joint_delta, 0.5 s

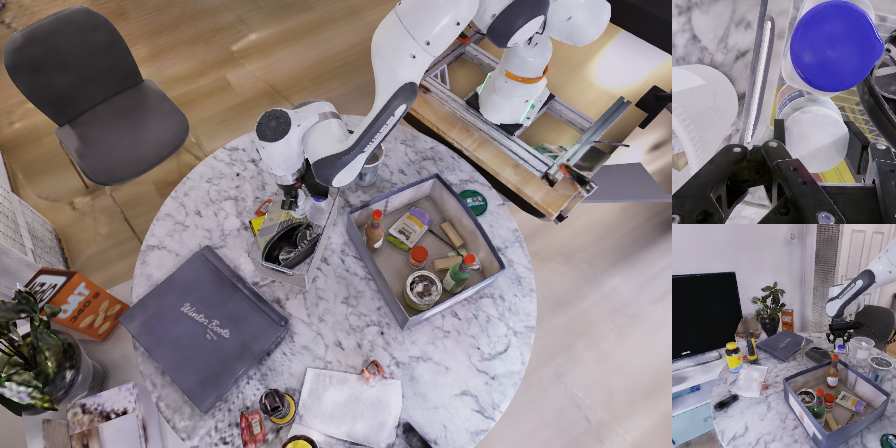R joints 3 45 -20 -94 10 131 33, 636 -174 102, -12 -7 -99, 78 61 -14, 46. Camera 953 323 1073, -31 -34 -89, -73 68 0

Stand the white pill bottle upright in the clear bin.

R496499504495515524488459
